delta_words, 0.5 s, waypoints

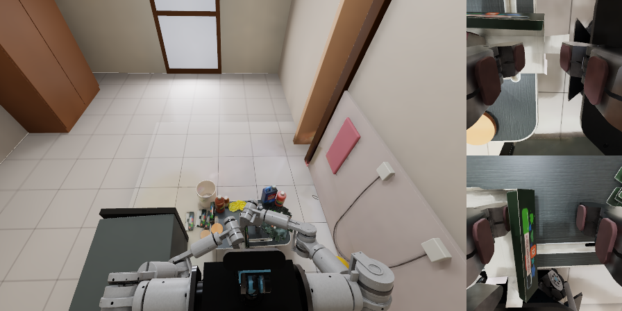R 151 1533 573, 4 100 0, 100 -4 1, 101. L 81 1483 443, 19 98 1, 4 0 -100, 61. Camera 1549, 1 76 65, 100 -2 0

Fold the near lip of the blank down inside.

R right 0 close 1 L right 4 down 4 near 6 tipaway 0 open 5
